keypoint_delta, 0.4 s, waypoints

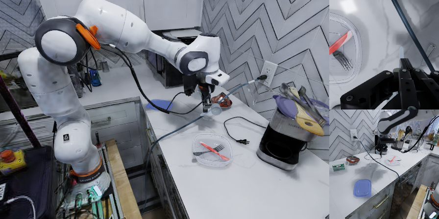R 189 457 642, 9 100 3, 4 -4 100, 2. Camera 589, -1 57 82, 100 2 0

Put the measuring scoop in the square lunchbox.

R497516410489499491502501478
